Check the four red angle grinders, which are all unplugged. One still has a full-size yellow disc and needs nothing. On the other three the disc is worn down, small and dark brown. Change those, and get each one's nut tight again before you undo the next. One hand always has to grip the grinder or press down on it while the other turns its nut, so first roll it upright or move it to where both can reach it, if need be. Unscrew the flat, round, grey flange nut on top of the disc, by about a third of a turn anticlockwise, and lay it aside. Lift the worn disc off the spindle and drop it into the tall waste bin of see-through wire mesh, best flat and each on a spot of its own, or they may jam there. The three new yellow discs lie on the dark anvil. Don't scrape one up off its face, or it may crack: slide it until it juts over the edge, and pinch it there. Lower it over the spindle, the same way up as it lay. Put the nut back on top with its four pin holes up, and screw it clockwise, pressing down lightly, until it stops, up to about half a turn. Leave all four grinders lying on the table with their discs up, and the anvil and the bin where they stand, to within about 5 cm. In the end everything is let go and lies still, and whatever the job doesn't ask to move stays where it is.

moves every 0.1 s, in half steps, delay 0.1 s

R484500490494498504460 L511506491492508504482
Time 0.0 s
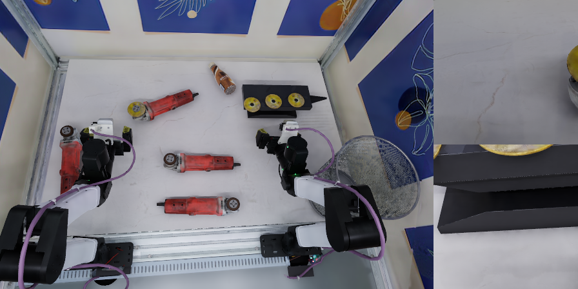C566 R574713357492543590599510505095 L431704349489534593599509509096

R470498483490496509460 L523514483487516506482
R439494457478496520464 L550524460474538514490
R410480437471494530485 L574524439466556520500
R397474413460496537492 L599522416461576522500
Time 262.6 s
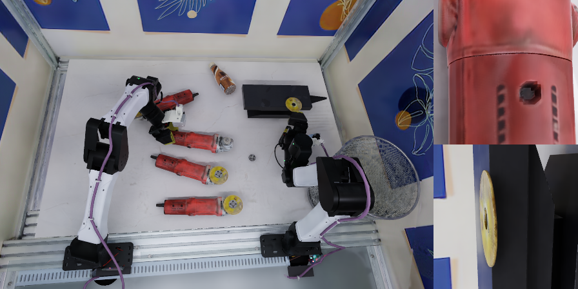C566 R591709368517522596500597478080 L484727352557576469485472405050

R504446501521500505500
R504450501518500502500
R504458499514500503500
R502466501512500502500
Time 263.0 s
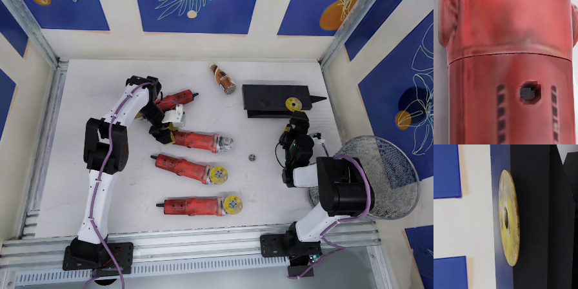C566 R591705368517517597498598483080 L484727352557576469485472405050

R500472500508500501500
R500486500
hold
hold
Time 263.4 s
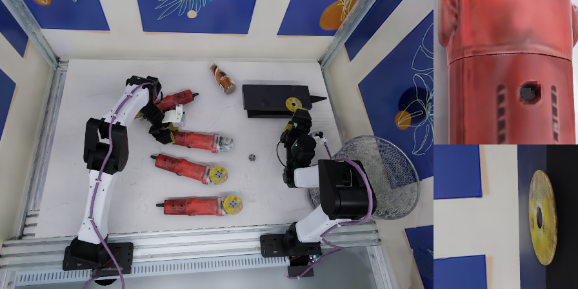C566 R592701368517513598497599488080 L484727352557576469485472405050

R501508498
R501508498
R500508500
R500506500
R500506500
R500506500
R500504500
R500504500
hold
R500500500
R500498500500500500500
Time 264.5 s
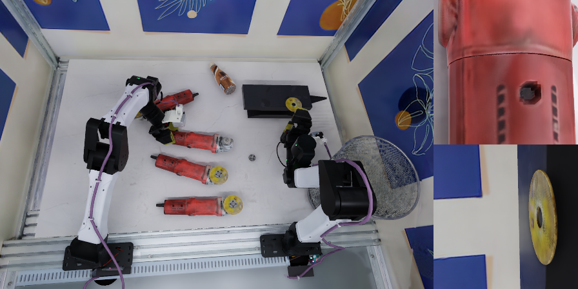C566 R592702368517513598497599487080 L484727352557576469485472405050

hold
R500494500
R500494500
R500494500
R500494500
R500494500
R500494500
R500496500
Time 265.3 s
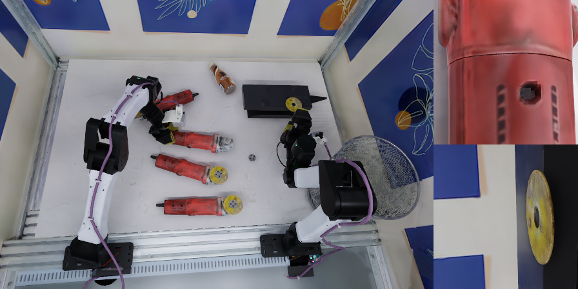C566 R592702368517514598497599487080 L484727352557576469485472405050

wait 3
R501506504
R501514509498500499500
R504532518494502500500
R505552527490502499500
R508556537488502498500
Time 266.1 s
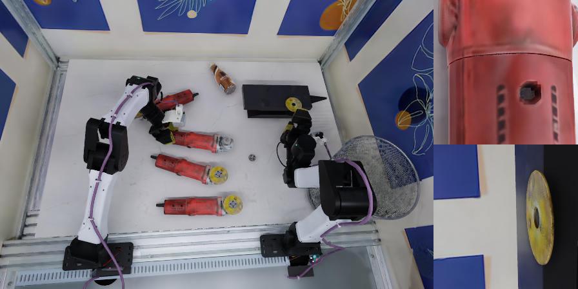C566 R592705369517516597497599484080 L484727352557576469485472405050

R510544544492502499500
R510516546501502498500
R508506545503502499500
R505504540503502499500
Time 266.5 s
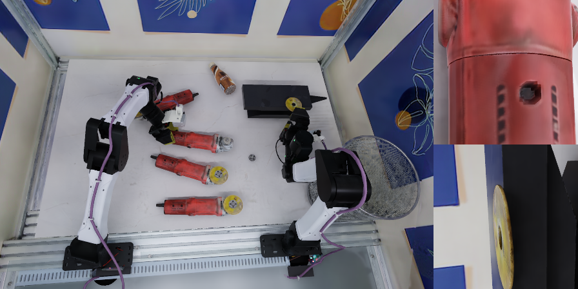C566 R593708373518518597497598482080 L484727352557576469485472405050

R506502538504502499500
R505508534
R505512527
R505512521
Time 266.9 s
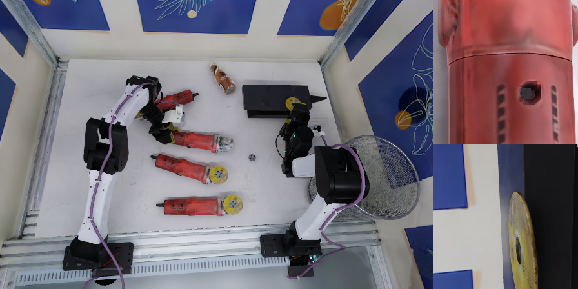C566 R593706377518515597497599485080 L484727352557576469485472405050

R504512518
R503516516498502499480
R502518513498502499480
R502518513498500499490
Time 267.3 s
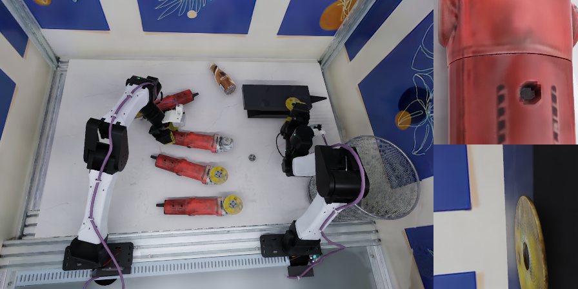C566 R594706378518515597497599486066 L484727352557576469485472405050

R502516513
R500510511
R502502507
R501498504
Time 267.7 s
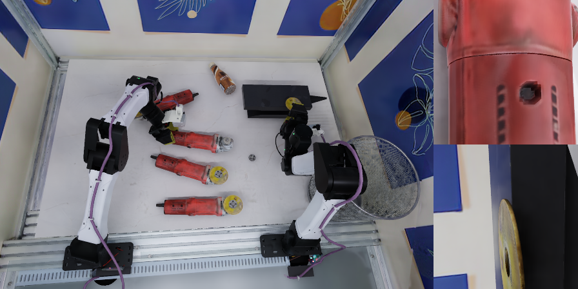C566 R594708379518516597497599484060 L484727352557576469485472405050

hold
hold
hold
hold
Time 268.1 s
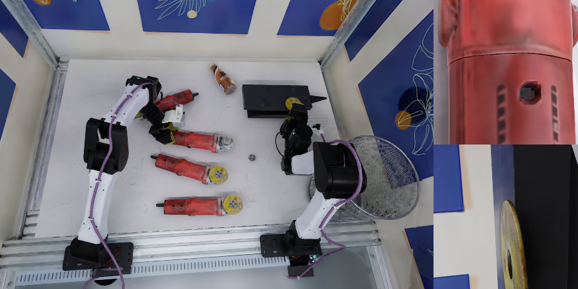C566 R594708379519515597497599485060 L484727352557576469485472405050

hold
hold
R500500500500500500495
R500500500500500500495
R500500500500500500490
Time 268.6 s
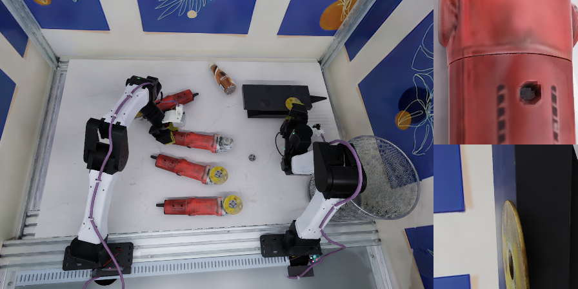C566 R594708379519515597497599485056 L484727352557576469485472405050

R500500500500500500490
R500500500500500500490
R500500500500500500490
R500500500500500500490
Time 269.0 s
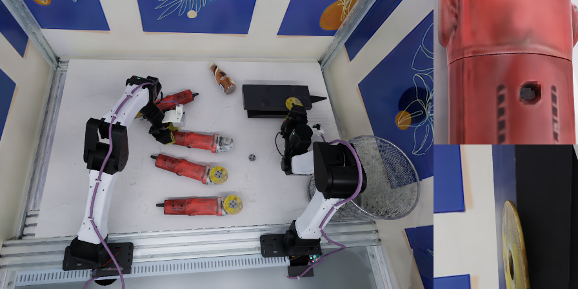C566 R594708379519515597497599485041 L484727352557576469485472405050

R500500500500500500490
R500500500500500500490
R500500500500500500490
R500500500500500500490
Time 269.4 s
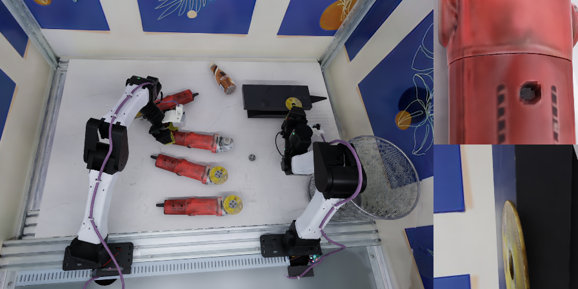C566 R594708379519515597497599485028 L484727352557576469485472405050

R500500500498500499490
R500500500498500499490
R500500500500500500491
R500502500498500499493
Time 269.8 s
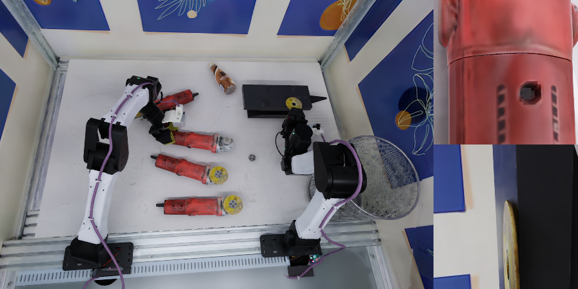C566 R594708379519515597497599485011 L484727352556576469485472405050

R500502500498500499495
R500502500498500499495
hold
hold
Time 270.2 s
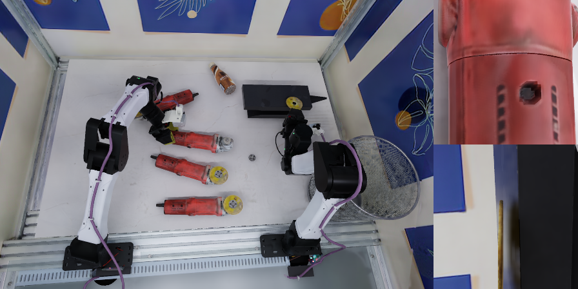C566 R594708380519515597497599485001 L484727352556576469485472405050

hold
hold
R501496498500500500500
R499488497502500501500
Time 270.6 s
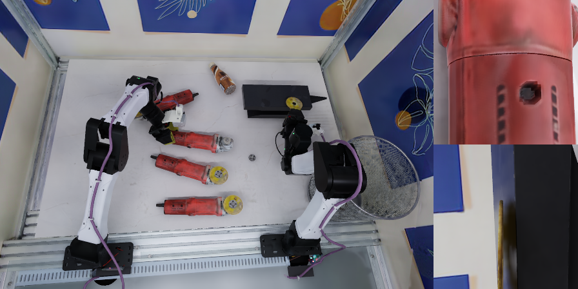C566 R594708379519516597497599485001 L484727352556576469485472405050

R496472494506500500500
R491454490511498500500
R460438482515486499500
R431424472520476498500
R387436452518456498500
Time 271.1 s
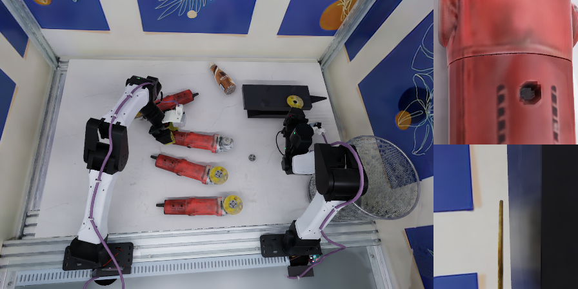C566 R592703379516512598498599489001 L484727352556576469485472405050

R351452440516440497500
R338470423512428496500
R338476412512422496500
R347486398510416495500
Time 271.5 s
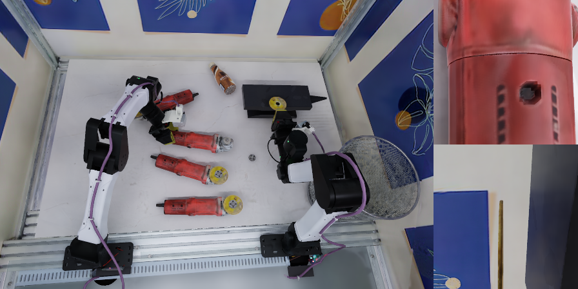C566 R570701370486511598502599490001 L484727352556576469485472405050

R350490389510412495500
R357500382508412496500
R358504379508412496500
R379504392507426498500
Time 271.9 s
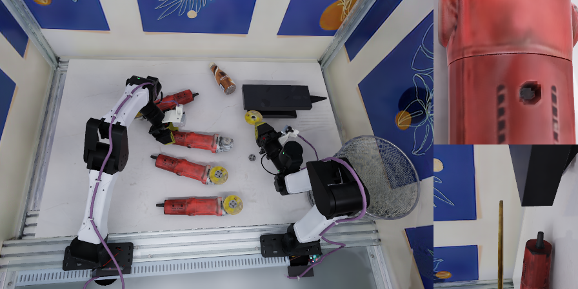C566 R550705356448513585508599490001 L484727352556576469485472405050

R401506406507438498500
R433510430504458499500
R454516448500472500500
R471518460498482499500
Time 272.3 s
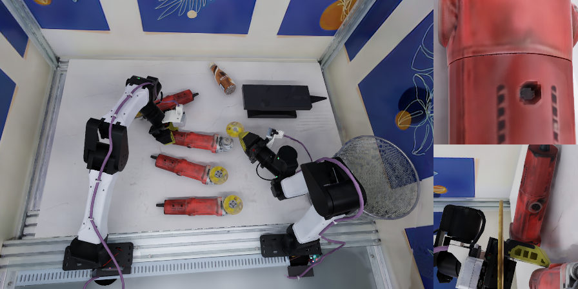C566 R539706347430512570511599493001 L484727352556576469485472405050

R480514467498488499500
R486510472500490500500
R488508475500492500500
R490508475500494500500
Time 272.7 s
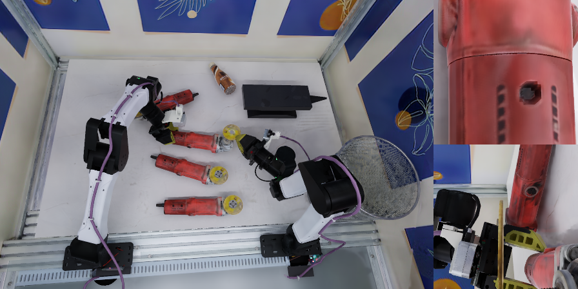C566 R537707346428513568511599493001 L484727352556576469485472405050

R491506478
R491506478
R493506478
R494506481
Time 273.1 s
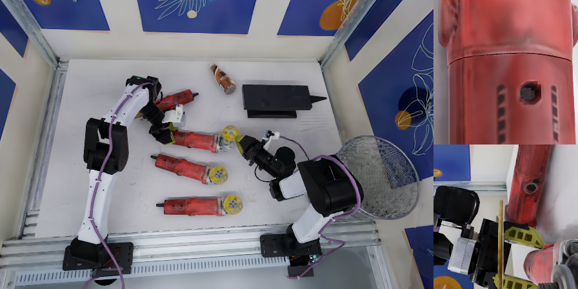C566 R537708345427513567512599493001 L484727352556576469485472405050

R496502488
R498498495
hold
hold
